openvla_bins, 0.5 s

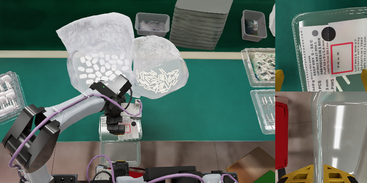R -72 320 884, -5 -10 99, 1 -99 -10, 7. L -65 112 852, 24 47 85, 0 88 -48, 93. Camera 869, 3 -40 -91

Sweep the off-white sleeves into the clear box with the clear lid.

128 128 128 128 128 128 0 128 136 131 128 127 128 254
